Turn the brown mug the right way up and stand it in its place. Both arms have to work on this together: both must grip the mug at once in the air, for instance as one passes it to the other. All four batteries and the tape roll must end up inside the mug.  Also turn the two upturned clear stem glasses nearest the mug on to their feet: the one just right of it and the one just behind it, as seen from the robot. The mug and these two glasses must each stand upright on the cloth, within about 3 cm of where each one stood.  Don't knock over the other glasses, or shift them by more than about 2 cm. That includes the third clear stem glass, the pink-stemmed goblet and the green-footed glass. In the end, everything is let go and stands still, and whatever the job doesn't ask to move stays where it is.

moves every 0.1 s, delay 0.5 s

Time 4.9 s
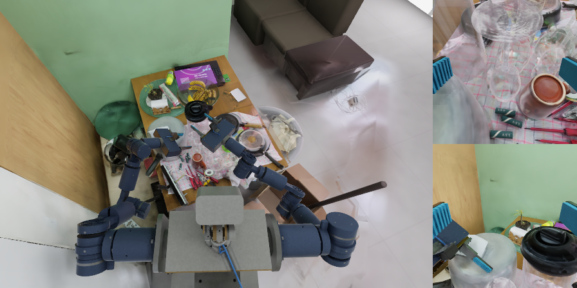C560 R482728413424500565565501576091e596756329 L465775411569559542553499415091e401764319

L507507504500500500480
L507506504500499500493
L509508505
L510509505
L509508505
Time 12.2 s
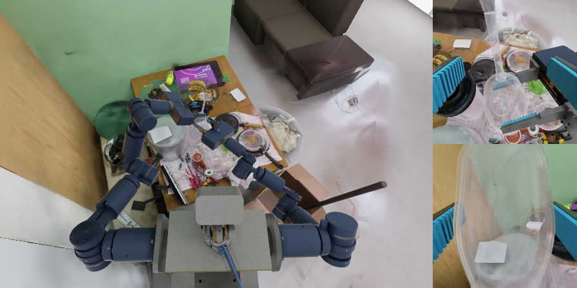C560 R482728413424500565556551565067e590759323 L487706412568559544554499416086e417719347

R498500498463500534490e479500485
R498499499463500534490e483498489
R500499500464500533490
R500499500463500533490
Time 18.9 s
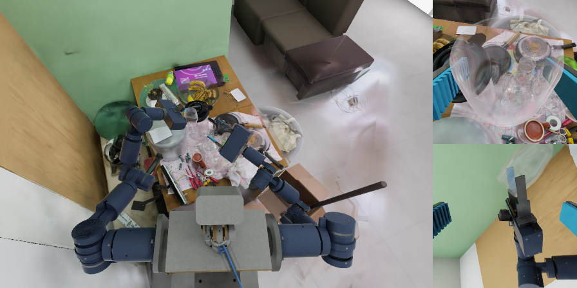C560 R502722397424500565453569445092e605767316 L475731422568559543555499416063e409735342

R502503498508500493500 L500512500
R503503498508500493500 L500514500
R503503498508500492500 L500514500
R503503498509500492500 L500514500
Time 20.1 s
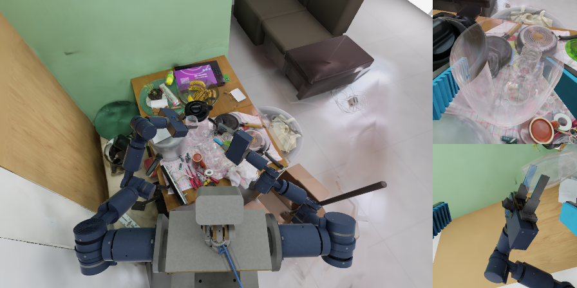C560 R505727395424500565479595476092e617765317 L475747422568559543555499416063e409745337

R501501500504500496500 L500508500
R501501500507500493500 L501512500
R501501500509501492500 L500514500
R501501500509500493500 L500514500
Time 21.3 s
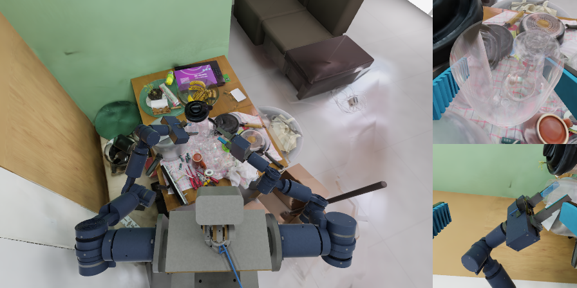C560 R507729394424500565514598517092e625760321 L475763422568559543555499416063e408753331

R501499501522500481500 L500506500
R501499501518500484500 L500506500
R500500500522500480500 L500508500
R500500501521500481500 L500508500
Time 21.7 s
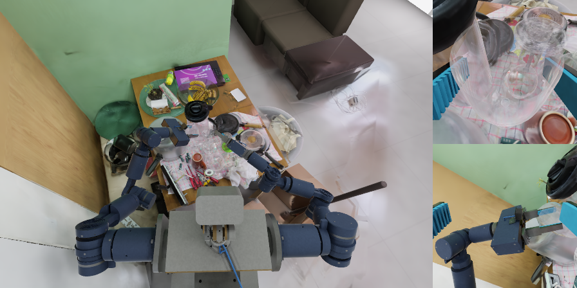C560 R506729394424500565541578548092e629754326 L475768422568559543555499416063e408755329

R500499500516500486500 L499505501
R501499500515501487500e501496503 L499505500
R500500500516501485500e501496502 L500505500
R500500500511500489500 L500504500
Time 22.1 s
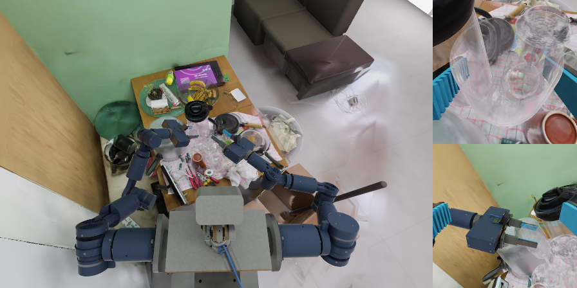C560 R507729394424500565559540570092e632747330 L475771422568559543555499416063e408756328

R501499500505500496500 L500504500
R500500501 L500504500
L500504500
Re498508496 L500503500
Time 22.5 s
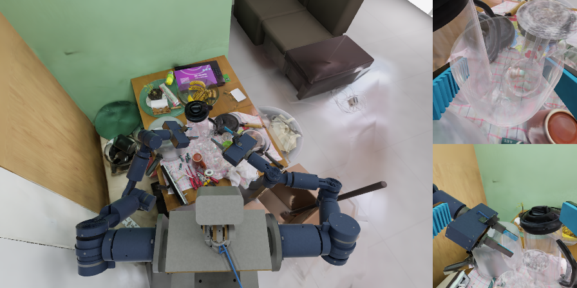C560 R507729394424500565565506576092e634743333 L475774422568559543555499416063e408757327

Re498509495 L500502500
L500502500
L500503500
L500502500
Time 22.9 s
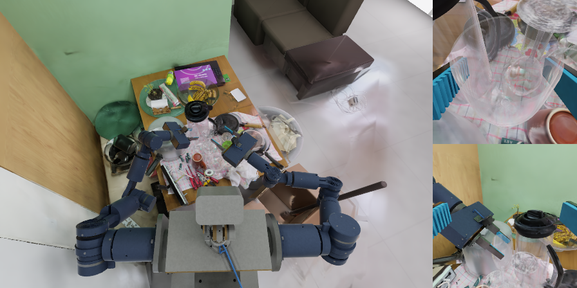C560 R507729395424500565565500576092e634742333 L475775422568559543555499416063e408758327

L500501500
L500502501
Re498507496 L500502501
Re498507495 L500502500
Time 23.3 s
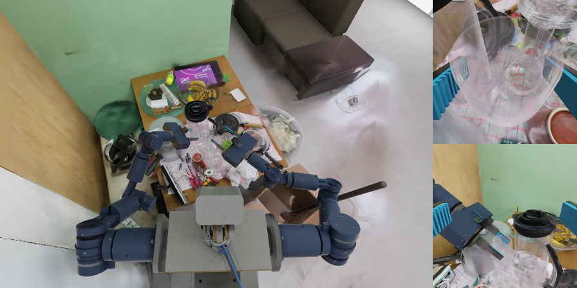C560 R507729395424500565565500576092e634743333 L475776422568559543554499416063e408758326

hold
L500501500
L500502500
L500502500
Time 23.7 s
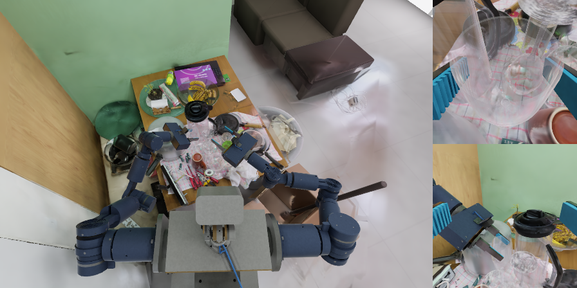C560 R507729395424500565565499576092e633744332 L475777422568559543554499416063e408758326

L500502500
L500502500
L500503500
hold
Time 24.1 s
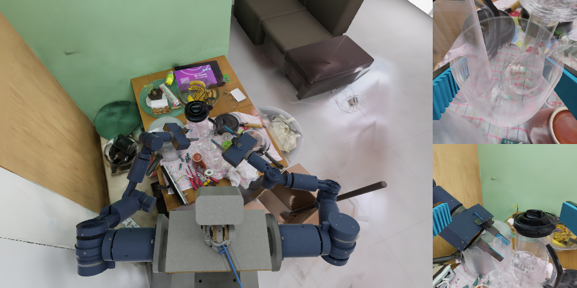C560 R507729394424500565565500576092e633745332 L475778422568559543554499416063e408758326

Re499505497
Re499505497
hold
hold
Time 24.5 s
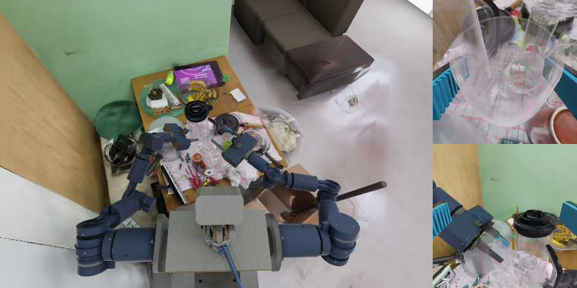C560 R507729394424500565565500576092e633746331 L475779422568559543554499416063e408759326

hold
hold
L500501500
L500502500
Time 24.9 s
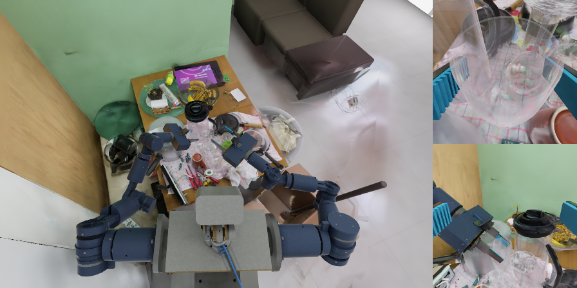C560 R507729394424500565565500576092e633746331 L475779422568559544554499416063e408759325

L500500500
L500500500
hold
hold
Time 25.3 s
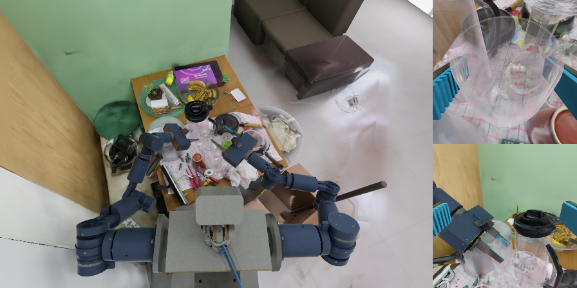C560 R507729394424500565565500576092e633746331 L475779422568559544554499416063e408759325

L500500500500500500519
L500500500500500500519
L500501500500500500512
hold
hold
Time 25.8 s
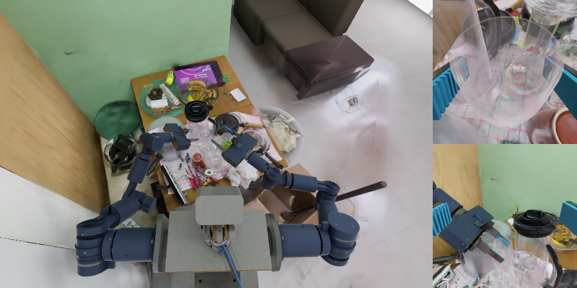C560 R507729394424500565565500576092e633746331 L476779422568559544555499416063e408759325

hold
L491492494
L482484489
L473478484
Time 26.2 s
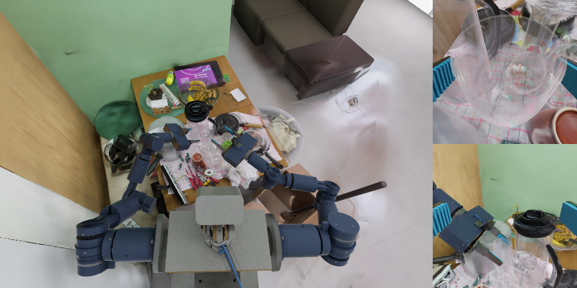C560 R507729394424500565565500576092e633746331 L475779422568559544555499416082e407759325

L467472479
L468474480
L472478483
L485488491500500500460
L497497499500500500460
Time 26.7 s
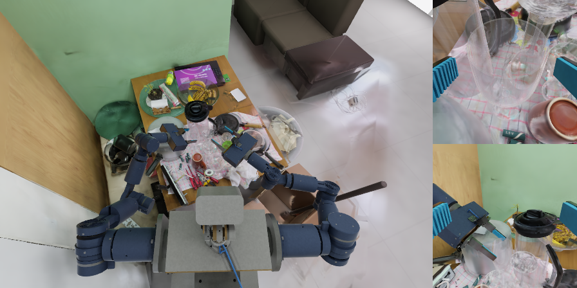C560 R507729394424500565565500576092e633746331 L468773418568559544554500416082e404760324

L500500500500500500464
L500500500500500500481
L500500500500500500494
hold
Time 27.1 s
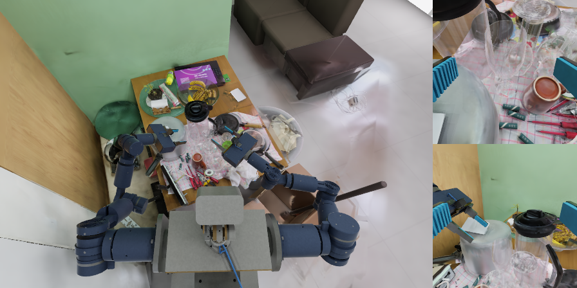C560 R507729394424500565565500576092e633746331 L457764411568559544555500416064e397761323

hold
hold
hold
hold
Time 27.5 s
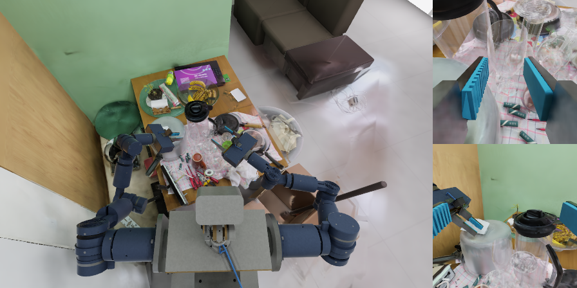C560 R507729394424500565565500576092e633746331 L457764411568559544555500416029e397761322

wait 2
L505504498e501502499
L520512491499500502500e502506494
L536519482e503510490
L549521472500501502500e504514486
L553518466501502500500e505514484
L548513466501504498500e505512485
L530507477500503498500e503508490
L511502490e501503496
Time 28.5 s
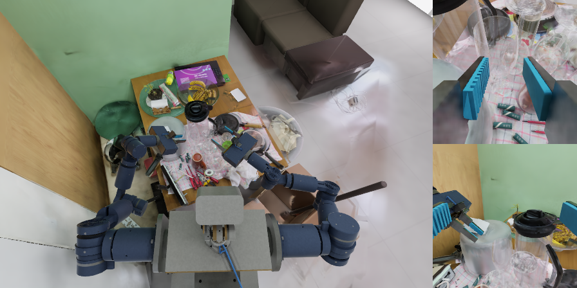C560 R507729394424500565565500576092e633746331 L466768407567560543555499416029e398763320

L501501498
hold
hold
hold
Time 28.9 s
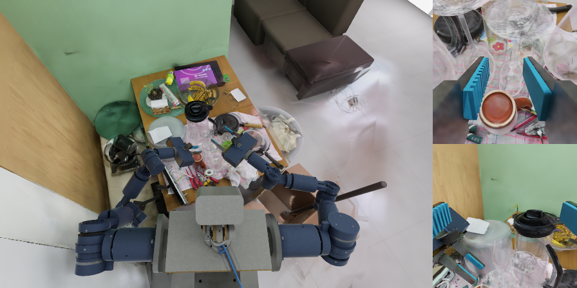C560 R507729394424500565565500576092e633746331 L485774394569560541551499414029e400767315

L504503503
L508507505
L508507505
L508507505501499500500
L509508505
L509508505
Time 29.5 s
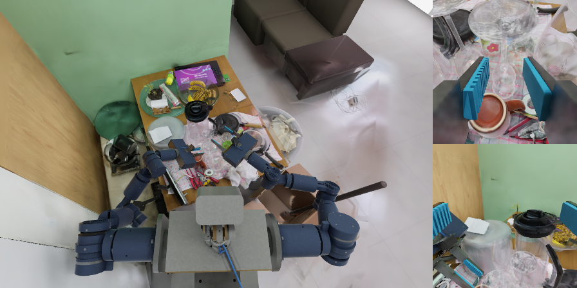C560 R507729394424500565565500576092e633746331 L486775394569559541551499414029e400768315

L509508506
L506505504
L506504503
L508507505
